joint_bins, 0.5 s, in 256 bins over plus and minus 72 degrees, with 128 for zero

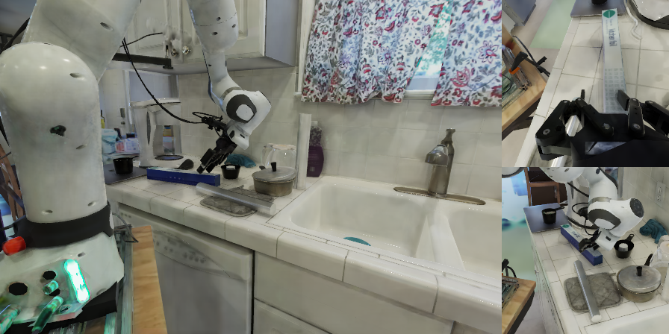R joints 14 28 24 -117 29 122 66, 410 -334 68, 30 56 -77, 72 -66 -20, 66. Camera -483 -111 306, 88 -41 -24, -42 -91 2

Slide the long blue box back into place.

123 104 129 112 134 119 124 255
